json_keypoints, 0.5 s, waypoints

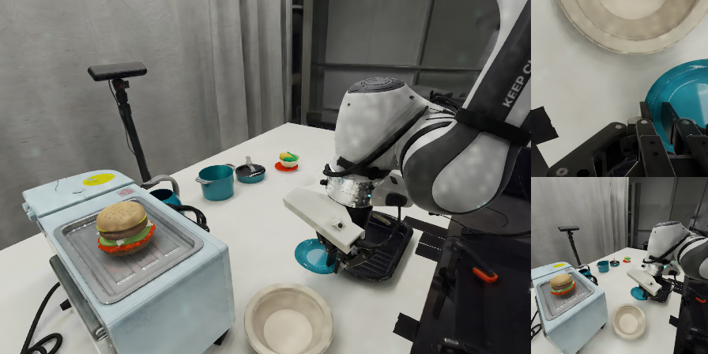R 409 82 81, 9 -3 -100, 93 -35 9, 17. Camera 291 501 488, 49 -74 -46, -84 -54 -3
{"arm": {"points": [398.8, 86.0, 200.1, 392.3, 88.6, 78.9, 426.6, 75.5, 82.3]}}

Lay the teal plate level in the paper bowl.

{"arm": {"points": [399.0, 182.2, 202.3, 402.3, 180.4, 81.9, 420.9, 173.5, 84.2]}}
